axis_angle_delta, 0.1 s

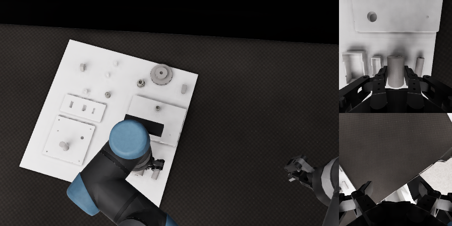R 328 -247 310, -1 -1 -100, -64 -77 1, 85. L 417 104 39, 0 0 -100, -24 -97 0, 31. Camera 239 20 1111, 28 1 -96, 4 -100 0

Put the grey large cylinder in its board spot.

left position: -0.1 0.0 0.5; gripper: 0.0
